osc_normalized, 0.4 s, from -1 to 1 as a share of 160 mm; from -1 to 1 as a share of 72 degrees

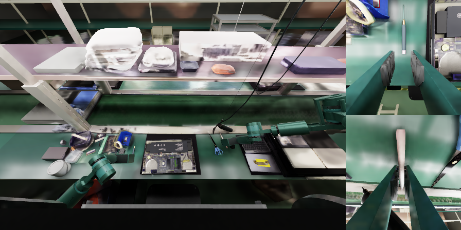R 463 -402 24, 42 8 -90, -18 98 0, 9. L 308 298 98, 35 0 -94, 1 -100 0, 26. Base. Camera 60 1 821, 64 0 -77, 0 -100 0

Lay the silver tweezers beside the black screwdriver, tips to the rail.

[-0.084, 0.012, 0.119, 0.012, -0.001, -0.016, 1.00, -0.001, -0.009, 0.000, 0.000, 0.000, 0.000, 0.36, 0.000, 0.000, 0.000]
